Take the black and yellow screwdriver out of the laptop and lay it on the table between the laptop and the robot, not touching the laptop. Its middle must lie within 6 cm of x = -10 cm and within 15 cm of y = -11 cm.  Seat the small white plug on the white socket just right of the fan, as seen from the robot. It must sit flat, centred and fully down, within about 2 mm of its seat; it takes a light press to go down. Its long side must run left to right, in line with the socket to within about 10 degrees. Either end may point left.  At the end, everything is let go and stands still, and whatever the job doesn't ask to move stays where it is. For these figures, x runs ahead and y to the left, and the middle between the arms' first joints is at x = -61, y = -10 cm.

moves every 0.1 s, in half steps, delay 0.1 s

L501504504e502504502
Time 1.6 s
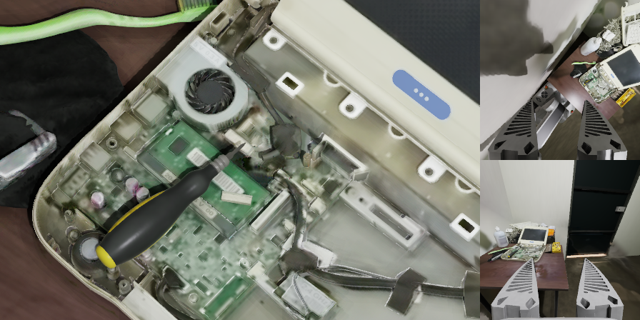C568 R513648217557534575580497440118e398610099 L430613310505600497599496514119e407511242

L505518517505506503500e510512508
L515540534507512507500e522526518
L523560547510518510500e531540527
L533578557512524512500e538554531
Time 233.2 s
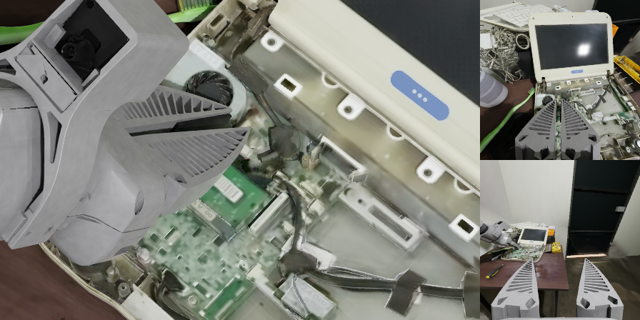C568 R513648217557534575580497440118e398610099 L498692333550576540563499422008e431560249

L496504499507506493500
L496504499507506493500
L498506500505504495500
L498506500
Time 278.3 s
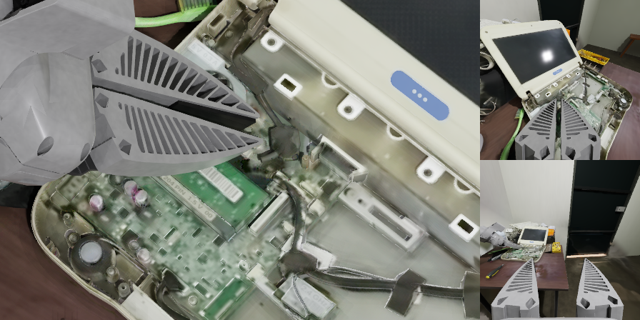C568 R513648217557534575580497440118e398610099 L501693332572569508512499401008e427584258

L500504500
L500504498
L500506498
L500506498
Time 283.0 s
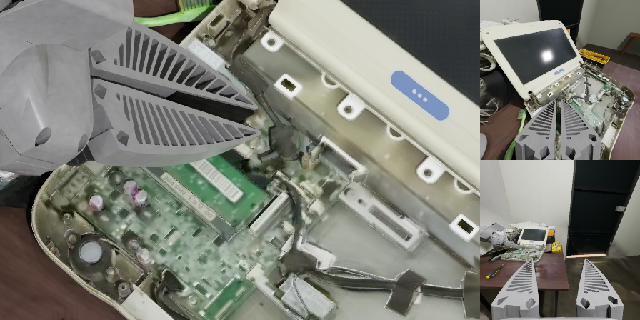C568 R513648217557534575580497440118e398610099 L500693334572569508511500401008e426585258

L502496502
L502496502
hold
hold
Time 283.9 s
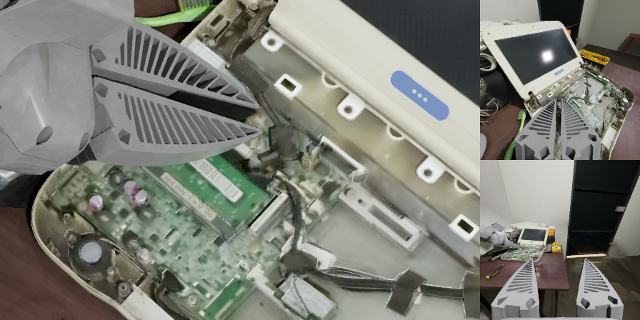C568 R513648217557534575580497440118e398610099 L501692334572569508511500401008e426585258

hold
hold
hold
hold
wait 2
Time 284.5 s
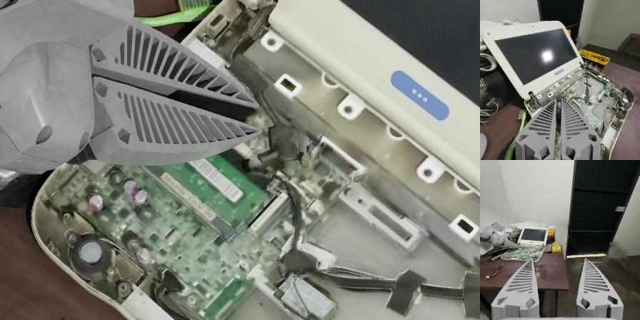C568 R513648217557534575580497440118e398610099 L500692334572569508511500401008e426585258

hold
hold
hold
hold
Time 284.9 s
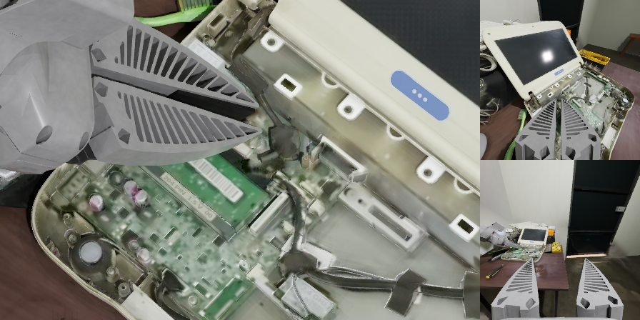C568 R513648217557534575580497440118e398610099 L500692334572569508511500401008e426585258

hold
hold
hold
hold
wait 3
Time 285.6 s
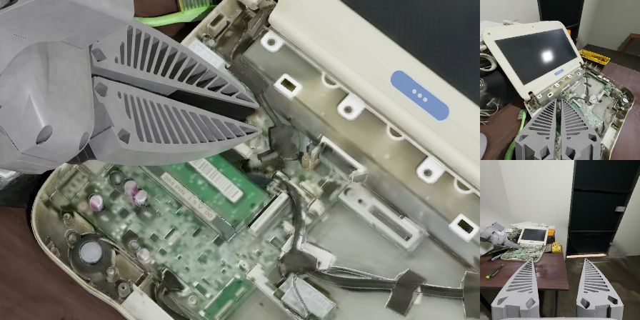C568 R513648217557534575580497440118e398610099 L500692334572569508511500401008e426585258

hold
hold
hold
hold
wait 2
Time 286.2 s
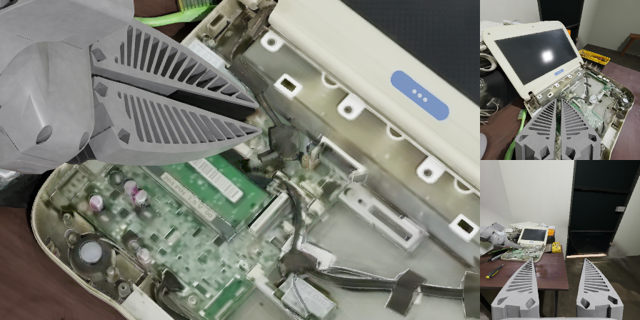C568 R513648217557534575580497440118e398610099 L500692334572569508511500401008e426585258

hold
hold
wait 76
L500496500500498500528
L500492500500496502528
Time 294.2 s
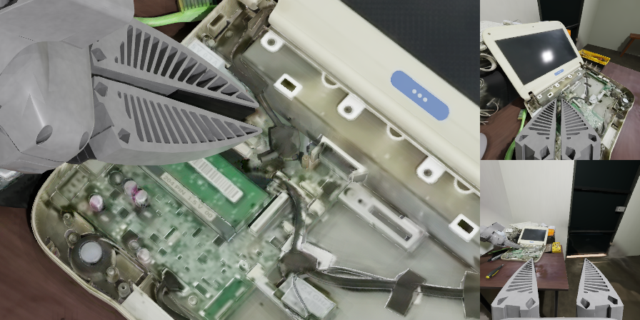C568 R513648217557534575580497440118e398610099 L501692334572569508512500401015e427584258

L500494498501494504514
L498496500499492504500
L498498500499490506500
L498500500499490506500
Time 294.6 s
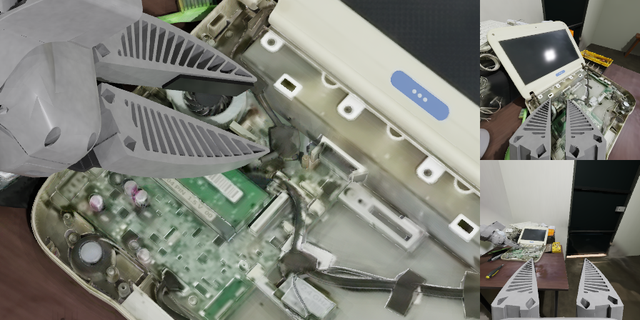C568 R513648217557534575580497440118e398610099 L501691334570571511517499401035e428579257

L498496502499490506500
L498500500499490506500
L498498500499490506500
L496500499499488506500
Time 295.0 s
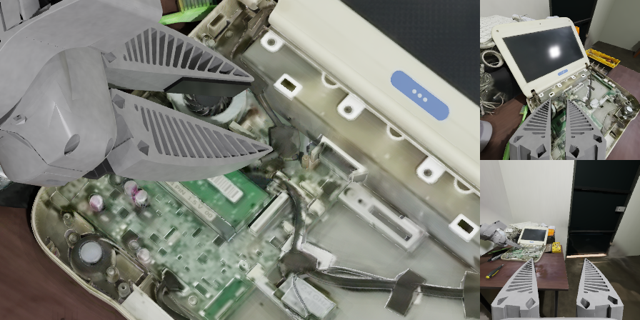C568 R513648217557534575580497440118e398610099 L501691334566574516524499403035e429574256

L498500500499488506500
L498500500497488507500
L498500498497488507500
L500498498500488508500
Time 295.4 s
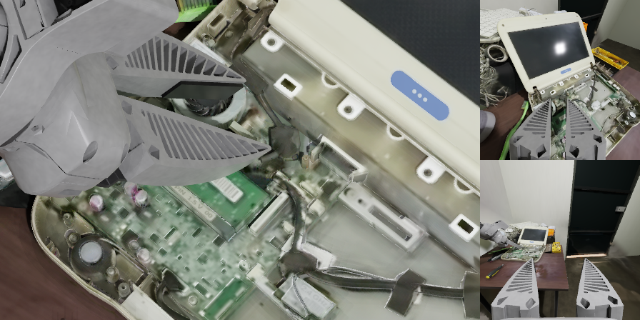C568 R513648217557534575580497440118e398610099 L500692334561577521533499406035e429569254

L500498500500488508500
L500498500497488507500
L500498500497488507500
L500498500497486507500
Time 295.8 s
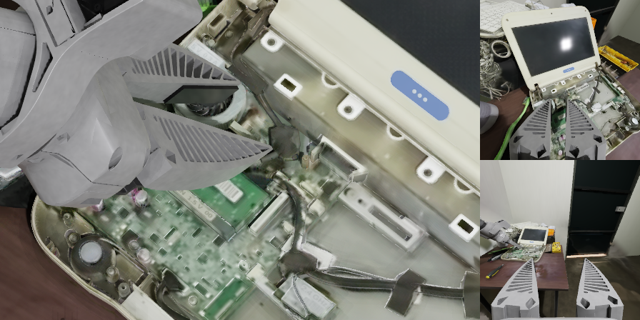C568 R513648217557534575580497440118e398610099 L500692334554580525541500409035e430565253

L502496500497486505500
L502498500497486505500
L502498500497486507500
L502498498495486507500
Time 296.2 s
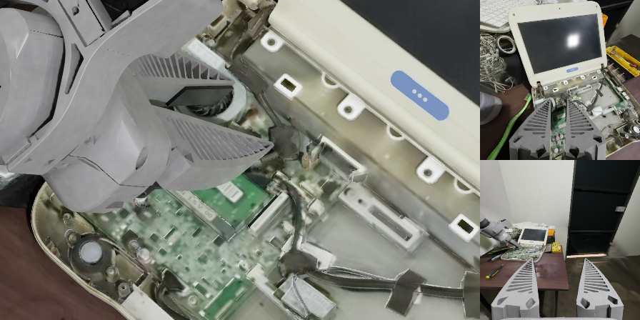C568 R513648217557534575580497440118e398610099 L499692334548583528550500413035e430563252

L502498498495486505500
L500500498495486505500
L500500498495486505500
L502502498495486505500
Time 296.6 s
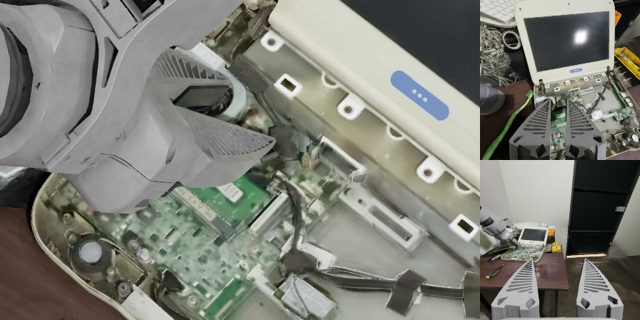C568 R513648217557534575580497440118e398610099 L499691334542586530559500419035e430563251

L499504496495488507500
L499506494495488507500
L499506494495486505500
L497506494495486505500
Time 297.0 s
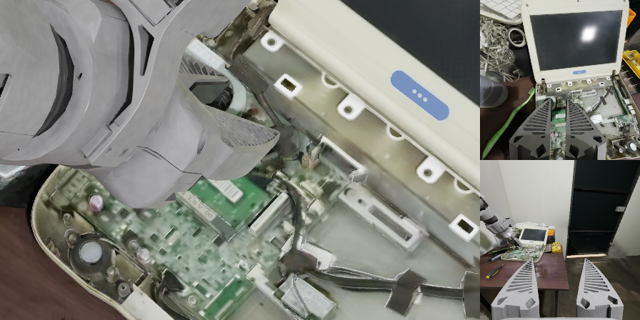C568 R513648217557534575580497440118e398610099 L500691334535588531566500425035e430564252

L497506494496492503500
L499506494
L499506496
L499506496
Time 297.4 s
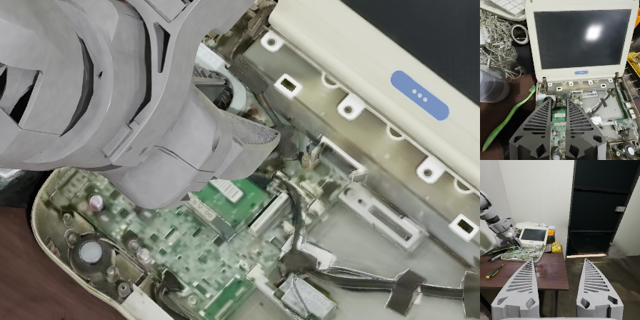C568 R513648217557534575580497440118e398610099 L499691334532589532569500428035e430565252

L499506496
L499504496
hold
hold
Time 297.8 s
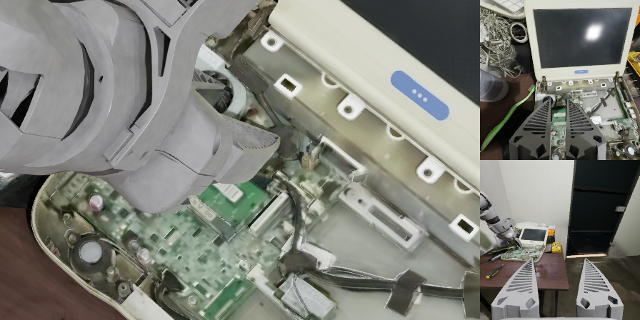C568 R513648217557534575580497440118e398610099 L499691334532589531570500428035e430566252

hold
hold
hold
hold
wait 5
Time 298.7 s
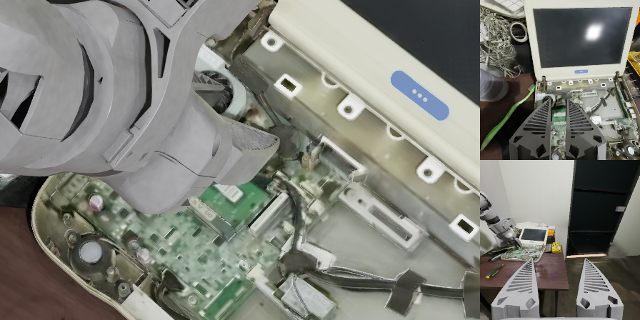C568 R513648217557534575580497440118e398610099 L499692334532589531570500428035e430566252

hold
hold
hold
hold
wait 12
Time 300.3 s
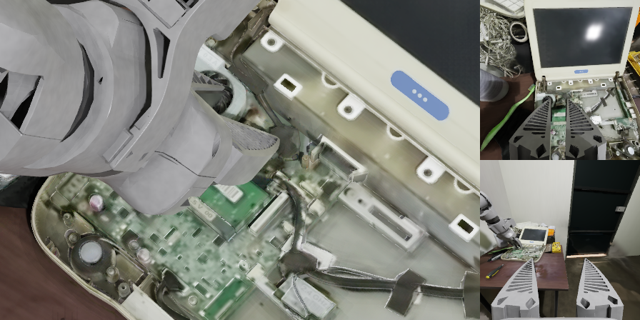C568 R513648217557534575580497440118e398610099 L499692334532589531570500428035e430566252

hold
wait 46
L503500504500500500472
L503502506500500500472
L501502506498500500490
